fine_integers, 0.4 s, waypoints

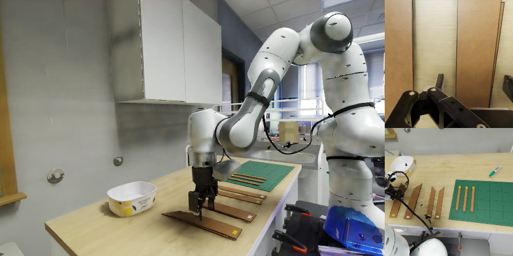R 380 303 31, -2 0 -100, -4 100 0, 75. Camera 49 797 362, 60 -80 -7, -80 -60 -4
37985,30306,3105,622,-31235,16,7476

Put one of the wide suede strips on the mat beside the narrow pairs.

38479,30861,770,299,-31402,-48,7509
